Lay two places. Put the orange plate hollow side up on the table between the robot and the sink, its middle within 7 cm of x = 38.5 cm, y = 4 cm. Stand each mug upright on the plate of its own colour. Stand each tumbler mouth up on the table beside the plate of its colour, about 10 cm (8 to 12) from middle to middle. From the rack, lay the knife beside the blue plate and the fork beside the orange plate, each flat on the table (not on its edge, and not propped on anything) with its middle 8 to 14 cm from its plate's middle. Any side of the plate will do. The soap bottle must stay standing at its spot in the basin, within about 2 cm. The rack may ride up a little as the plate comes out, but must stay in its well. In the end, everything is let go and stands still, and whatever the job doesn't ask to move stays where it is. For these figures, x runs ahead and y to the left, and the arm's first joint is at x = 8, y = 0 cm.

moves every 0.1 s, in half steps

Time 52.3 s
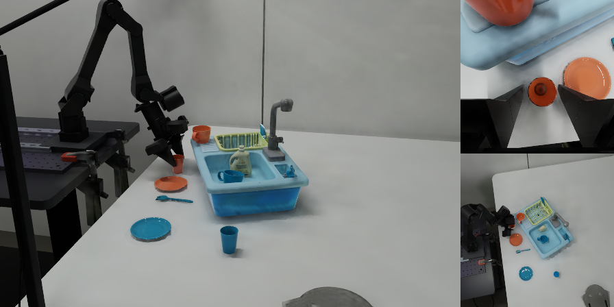C522 R457642581544588486471500404057

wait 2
R501476502
R499452503
R510424504500486504506
R519410505498470512506
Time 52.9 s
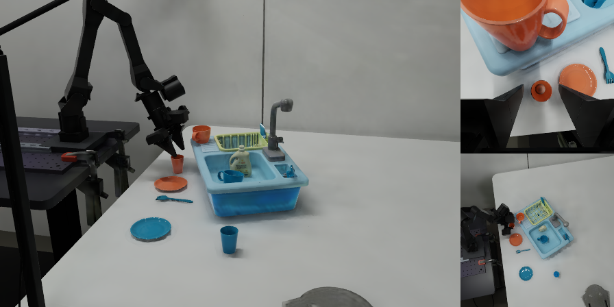C522 R458631581543589488476498403061

R527402502498464512510
R527404502498464512506
R531406502497464510510
R536406503499462507506
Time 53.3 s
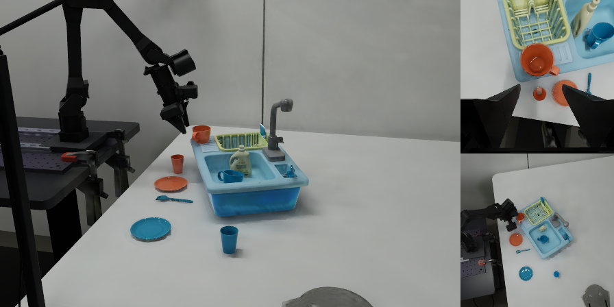C522 R465612581538593498501497400073

R522444500500478504500
R506480500501492502500
hold
hold
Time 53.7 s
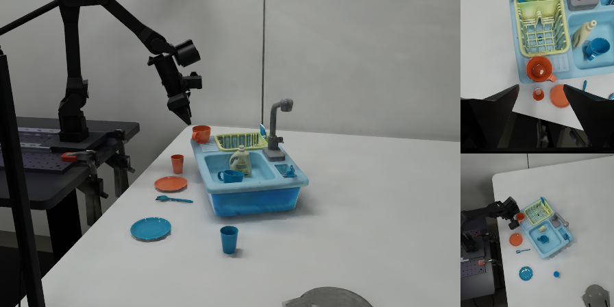C522 R467607581537593501508498400076

hold
R505502502500496500500
R519504503501484502500
R534508504501472502500
R541510505503464501500
